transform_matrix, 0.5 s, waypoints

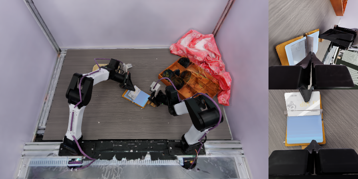R 307 -114 22, 50 75 -43, 83 -56 0, 0. L 363 -13 47, -11 -86 -49, -27 -45 85, 1. Camera -158 -29 966, 49 1 -87, -1 -100 -2
right matrix: 0.240 0.831 0.501 0.307 0.355 -0.556 0.752 -0.114 0.904 -0.002 -0.428 0.022; gripper: 0.000
left matrix: 0.957 -0.268 -0.108 0.363 -0.223 -0.450 -0.865 -0.013 0.183 0.852 -0.490 0.047; gripper: 0.001

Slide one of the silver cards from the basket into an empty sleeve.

right matrix: 0.259 0.825 0.503 0.308 0.364 -0.565 0.740 -0.116 0.895 -0.008 -0.447 0.020
left matrix: 0.953 -0.276 -0.123 0.364 -0.240 -0.445 -0.863 -0.012 0.183 0.852 -0.490 0.041; gripper: 0.000
